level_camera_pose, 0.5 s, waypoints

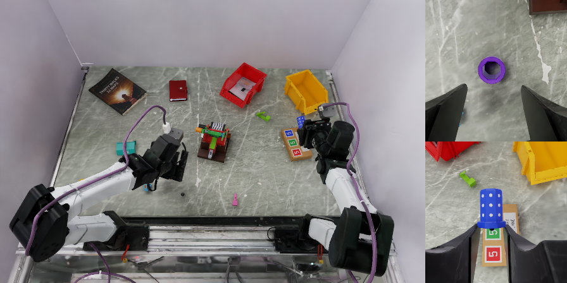R 346 808 545, -17 34 92, 98 -1 18, 32. L -114 877 425, 21 77 60, 95 -2 -31, 71. Camera 953, 3 85 52, 100 -3 0
R586702386483534592598499518032 L472719356521577560595498469071

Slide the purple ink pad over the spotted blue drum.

R585692397496514599600499504000 L471725357518578560596500471072
